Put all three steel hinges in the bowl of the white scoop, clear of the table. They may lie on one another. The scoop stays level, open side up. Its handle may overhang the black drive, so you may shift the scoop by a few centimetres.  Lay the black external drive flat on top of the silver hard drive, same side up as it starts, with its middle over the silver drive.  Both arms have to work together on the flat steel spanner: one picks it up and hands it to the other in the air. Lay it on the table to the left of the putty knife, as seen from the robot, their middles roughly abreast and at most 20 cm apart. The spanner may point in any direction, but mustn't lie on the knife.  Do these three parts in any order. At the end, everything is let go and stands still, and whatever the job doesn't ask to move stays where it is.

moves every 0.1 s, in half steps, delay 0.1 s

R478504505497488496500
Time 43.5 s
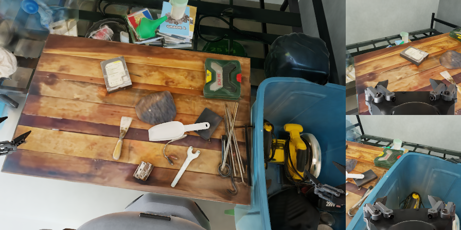C569 R602682283478561576597503525090e584646145 L382675316539557572587501451090e369645172

R457506507494476493500
R427510513493458487500e554436525
R407512515490446484500e568426543
R394518512488438482460
R394516512492436481460
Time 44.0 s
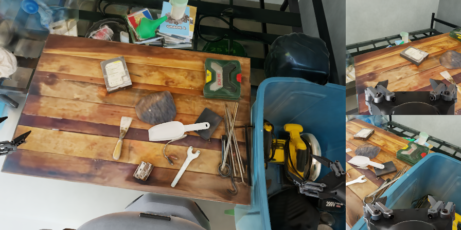C569 R586684285461568562583496556085e595636153 L382675316539557572587501451090e369645172

R397514514494436481471
R397514514496434480490
R399514515498434480500
R399516513500434482500
R400522513500434482500
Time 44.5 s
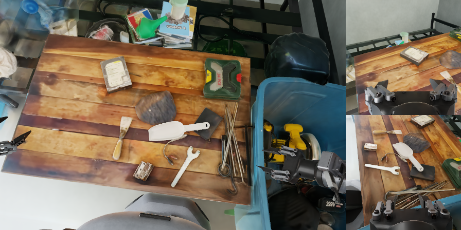C569 R557689289446580528530487594050e614628183 L382675316539557572587501451090e369645172

R402528512500434482500
R406538512500434482500
R410546509500436482500
R412558508498436480500
R416568509498436480500
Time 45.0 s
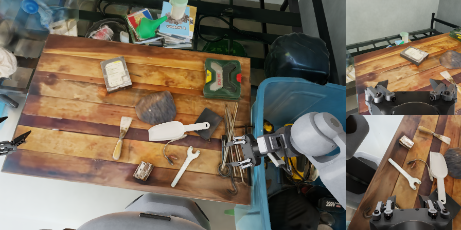C569 R536698292452588501476486596050e621625219 L382675316539557572587501451090e369645172

R420578509499436478500
R424582508501438477500
R432578506502442479500
R442574506502448479500e411486639
R458554505501464485500e425476602
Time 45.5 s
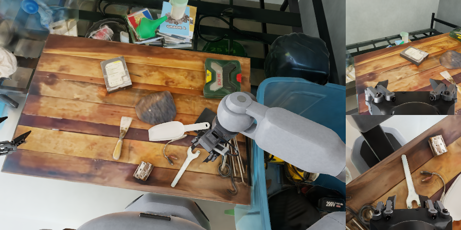C569 R515719294478596480423496564050e607624264 L382675316539557572587501451090e369645172

R475534507502476489500
R493516508501488494500
R496504503
hold
hold
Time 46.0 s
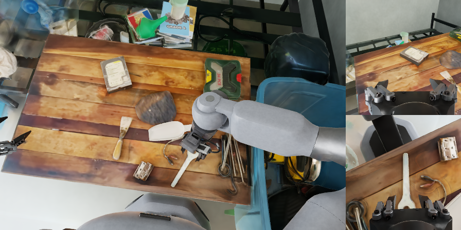C569 R512723296485597479417499556050e598622276 L382675316539557572587501451090e369645172

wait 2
R499520494
R498540490
R496548489
R494544491e486498513
R494532493e488490513
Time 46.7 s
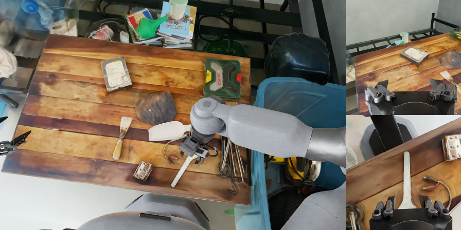C569 R511732293485597479417499555050e597624277 L382675316539557572587501451090e369645172

R501520496
R500508502502502500460
R500504502500500500460
R500502502500500500461
R500502500500500500466
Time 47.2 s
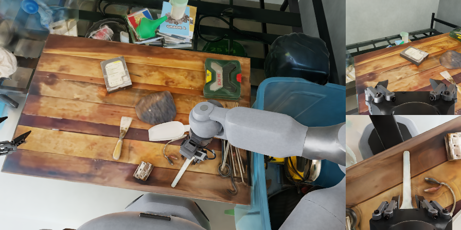C569 R511734293485597479417500555035e595623278 L382675316539557572587501451090e369645172

R500502500500500500466
R500502500500500500466
R500480500 L526502499500510500500
R500458500 L551504498498518500500
R497428505502506502490 L591510493496530501500e472452520
R495412507503512504490 L616512488496540503500e461440531
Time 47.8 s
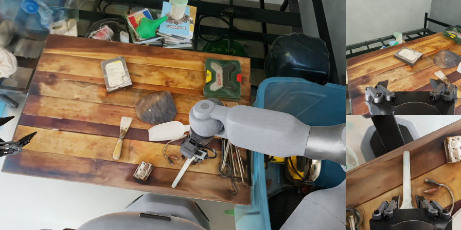C569 R511729292486596478417500556035e596621277 L389675316546557568583501444090e366644175

R490420512499528506490e519448472 L629518483495546503460
R486432519497544507490e520456469 L636514484492548502460
R482446530497550507490 L638514485492548500465
R468452533498550509490 L638514485491550498484
R462462541498550509490 L636516486489548498494e443464628
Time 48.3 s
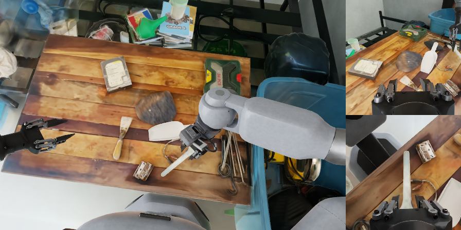C569 R506711296473595483444499583035e601614272 L427679311570561537549497413046e353633196

R460470545498550509490 L634518488487544499500e451462647
R460478545496548509490 L631526491486538503500
R458482544496548509490e497498505 L629532491485536507500
R467486536497536507490e493486506 L629536493487528517500
R481490525500522502490 L626542496493522524500
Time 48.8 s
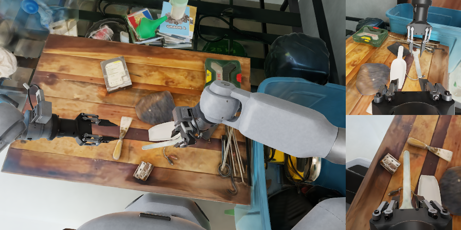C569 R496707306461592493481500598035e601615271 L458685309574566508521488403045e345626231

R491492514500512502490 L610542487503516534500
R495494503e494468499 L589544485511510545500
R498496500e490456500 L556528484514508536500
R503496504 L519528494513504534500e573360585
L501514496508504519500
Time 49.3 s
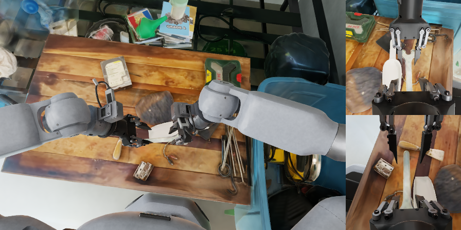C569 R494706308460592495489500599035e599610272 L480694308553584506515497401045e356609270

R498496502e496486499 L498504498
Re496484499
hold
hold
hold
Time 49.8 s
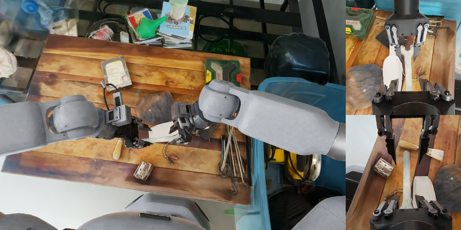C569 R494705308460592496489500599035e599608272 L480695307549587507513500401045e360601274

hold
hold
hold
hold
L510522500
L521544502498500498500
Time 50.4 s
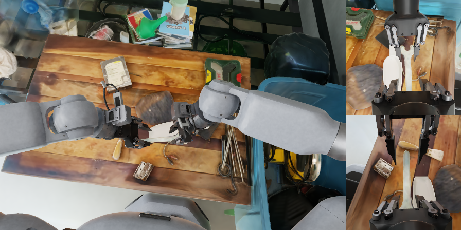C569 R494705308460591496489500599035e599608272 L481696308549587507513501401045e361600275

L520548498
L515538501e542466536
L508520498498500502460e537452523
L496510503501500504460
L499502504500500500467
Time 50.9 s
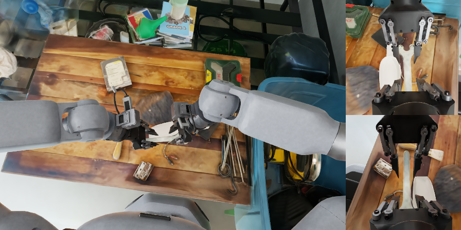C569 R494705308460591496489500599035e599608272 L485704308549587506513499401025e368596282

L500502500500500500476e506486501
L500500500500500500476e508486500
L500500498500500500476
hold
hold
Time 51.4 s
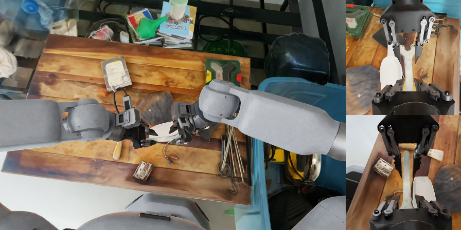C569 R494705308460591496489500599035e599607272 L485704308550587506513499401025e369594282

R500500500500500500524
R500500500500500500524
R500500500500500500521e494480499 Le515476501
R500500500500500500506e494480499 Le515476501
R515478501501498504500 L497500505
R523452501498496509500
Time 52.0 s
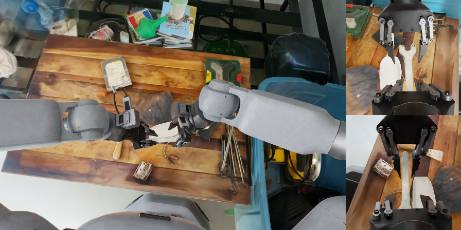C569 R494705308459591495488500599057e599605270 L485704308550587506513499401025e370592281

R555426501497496515500e540462430 L473502508500502498490e495478478
R582416499497496517500e554468407 L447502511502506498490e477480458
R614440490493502516500 L405506522502506498490
R626466480489504517500 L381504525501508494490
R635484474489506517500 L364506533500504492490
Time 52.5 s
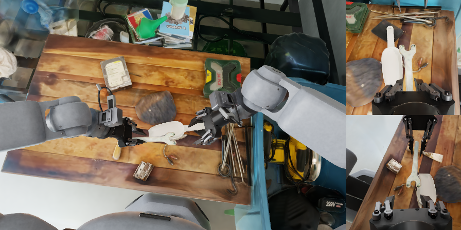C569 R514689305448585489484503599057e610603251 L471705309552586503506500400025e363593271

R634488474494504518500 L362504533500502492490
R633490472496506519500 L362508535500500492490
R633490472498506519500 L367508536500498492490e458586407
R577492488501506512500 L419506525501496494490e481546451
R570492491504506511500 L422520527501494494490
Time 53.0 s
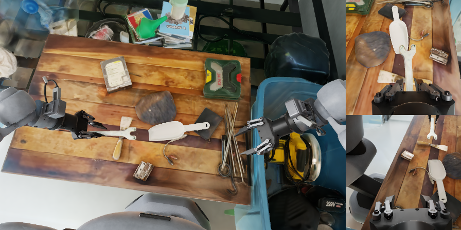C569 R547686297436576486486506599057e621613225 L438707316557582501503499400025e347610245

R590488479507504513500 L392540523501494494490
R585494486506508511500 L378570524499486496490
R561494489506504507500 L397582517499484496490
R532496495505504503500 L430566507499486496490
R508496500 L452546504500490498490
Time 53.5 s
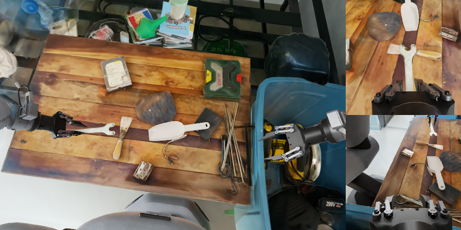C569 R564685293431572491488501599057e621610215 L416721321561579507511500401025e347610243

R496496503e496482503 L478518503
R496498501e495480507 L490506500
L496498501
R496498503 L496498501
R496498503 L496498501
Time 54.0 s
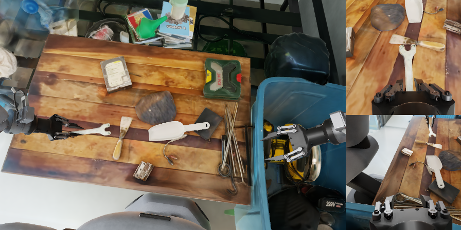C569 R565685293431572492489500599057e620608215 L412725321562578508514500401025e346612244

L496498501
hold
hold
hold
hold
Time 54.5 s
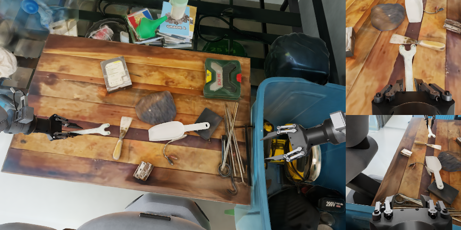C569 R564685293430571493489500599057e620607215 L412725321562578508514500401025e346612244

hold
L502524500
L502548502
L502548500
L500532502
L498514502500500500526
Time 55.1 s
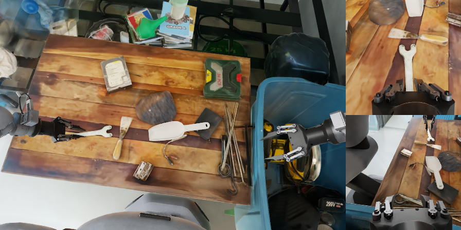C569 R564685293430571493489500599057e620607215 L412732322562578508513500401025e345619243

L500504500500500500526
L500500500500500500522
L500502498500500500507
hold
hold
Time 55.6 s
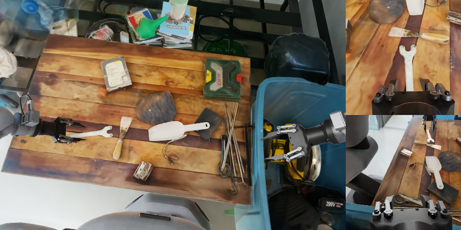C569 R564685293430571493489500599057e620607215 L412733322562578508513500401050e346619243

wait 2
L494476499
L485452497
L492426489501508514500
L505410476501516526500
L562432456501524524531
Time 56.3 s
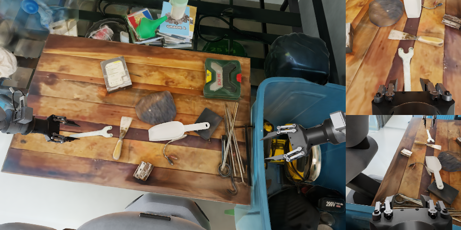C569 R564685293430571493489500599057e620607215 L410720319555584506509501400050e347608245

L603470437498528521531e513464516
L629490426497530517522e504504528
L628492430498532519506
L630492430500534518500
L630492430502536518500
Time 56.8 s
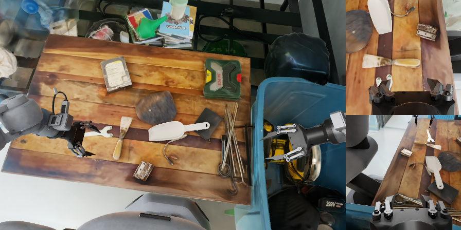C569 R564685293430571493489500599057e620607215 L433717305538592494488499401080e352600252

L626500429504538520500
L623508425506538519500
L608524430506534517500
L595538437505532515500
L566534455504522509500
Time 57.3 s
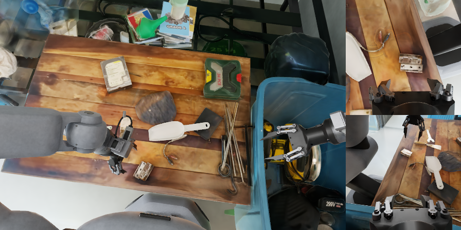C569 R564685293430571493489500599057e620607215 L463719290519598492460500408080e375589284

L544526468503516505500e596482557
L520514488502506502500e561476526
L502504498
hold
hold
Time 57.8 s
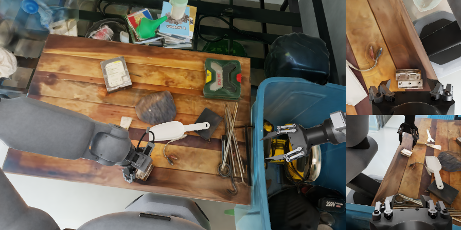C569 R564685293430571493489500599057e620607215 L470724285515599492452500412080e392587297

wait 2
L502518498
L504536497
L503544493e553504530
L505542497e563494528
L498532500
